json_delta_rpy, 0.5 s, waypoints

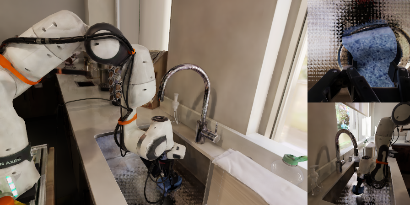R 579 -60 -163, 22 0 -97, 2 100 0, 49. Camera 171 -628 454, 44 84 -31, 89 -45 5

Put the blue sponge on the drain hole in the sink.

{"arm": {"position": {"x": 0.4, "y": -0.6, "z": 0.1}, "rotation": {"roll": 0.1, "pitch": 0.0, "yaw": -0.4}, "grip": 1.00}}
